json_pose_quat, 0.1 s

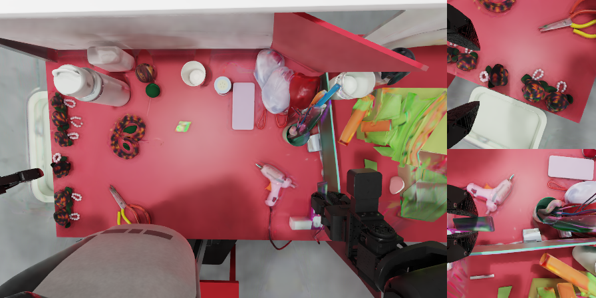R 115 -425 191, 13 2 -99, 6 -100 -1, 22. L 147 375 146, -3 -5 -100, -33 94 -4, 78. Camera 296 -203 848, -10 4 -99, -1 -100 -4
{"right": {"position": [0.115, -0.425, 0.191], "rotation": [0.007, -0.997, -0.029, -0.067], "gripper": 0.022}, "left": {"position": [0.147, 0.375, 0.146], "rotation": [0.017, 0.165, -0.986, 0.022], "gripper": 0.078}}

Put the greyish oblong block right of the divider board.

{"right": {"position": [0.104, -0.460, 0.192], "rotation": [0.006, -0.997, -0.033, -0.075], "gripper": 0.000}, "left": {"position": [0.147, 0.376, 0.146]}}
